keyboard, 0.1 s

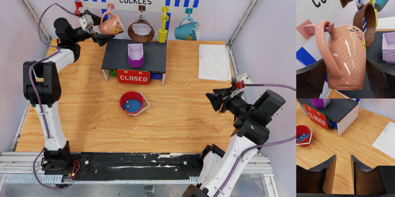R 254 597 334, -51 21 84, 85 -1 52, 29. L -172 601 678, 92 -11 38, 39 35 -85, 76. Camera 855, 1 89 46, 100 -2 0

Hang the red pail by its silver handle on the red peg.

L> x18
